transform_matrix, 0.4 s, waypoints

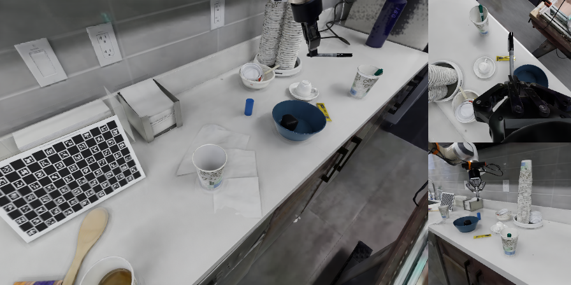R 588 -65 242, -25 -35 -90, -74 67 -5, 8. Camera 267 607 556, 52 -44 -73, -64 -77 1
matrix: -0.618 -0.744 -0.254 0.588 -0.657 0.666 -0.354 -0.065 0.432 -0.051 -0.900 0.242; gripper: 0.008

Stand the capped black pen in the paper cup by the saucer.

matrix: -0.666 -0.679 -0.308 0.582 -0.614 0.734 -0.290 -0.070 0.423 -0.004 -0.906 0.242; gripper: 0.000
